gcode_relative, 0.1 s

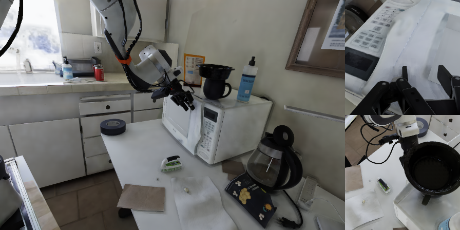R 736 -61 257, 47 -48 -74, 23 88 -42, 48. Camera 66 -518 540, 71 60 -38, 67 -74 9

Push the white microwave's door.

G91 G1 X0.0 Y0.0 Z0.0 A0.0 B0.0 C0.0 S48.0
